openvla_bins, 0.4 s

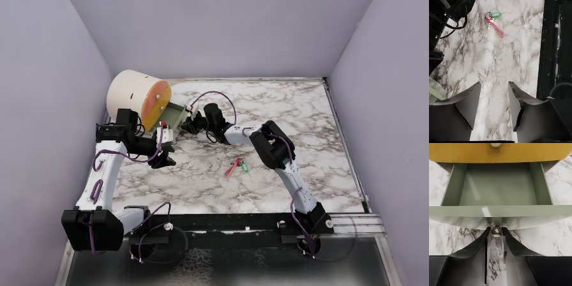R -138 -84 1070, -90 -20 40, 38 -80 47, 19. L -147 44 821, 83 16 53, 16 85 -50, 46. Camera 954, 0 -50 -87

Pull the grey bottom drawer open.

137 131 126 128 128 128 36 128 128 128 128 128 128 133
